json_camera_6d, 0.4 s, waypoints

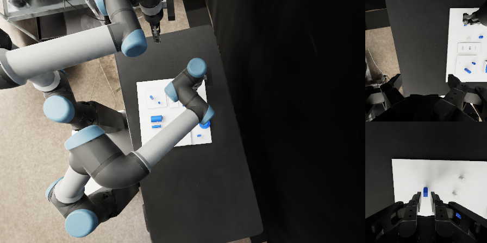R 58 -185 1045, 0 10 100, 13 99 -9, 19. L -108 -384 821, 0 9 100, 10 99 -9, 85. Camera 1081, 0 -10 -100
{"right": {"position": [0.058, -0.185, 1.045], "rotation": [0.992, -0.127, 0.011, 0.127, 0.987, -0.094], "gripper": 0.019}, "left": {"position": [-0.108, -0.384, 0.821], "rotation": [0.995, -0.096, 0.013, 0.096, 0.991, -0.094], "gripper": 0.085}}

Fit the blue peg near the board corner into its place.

{"right": {"position": [0.058, -0.184, 1.066], "rotation": [0.992, -0.128, 0.011, 0.128, 0.987, -0.096], "gripper": 0.019}, "left": {"position": [-0.108, -0.384, 0.820], "rotation": [0.995, -0.097, 0.013, 0.097, 0.991, -0.093], "gripper": 0.085}}
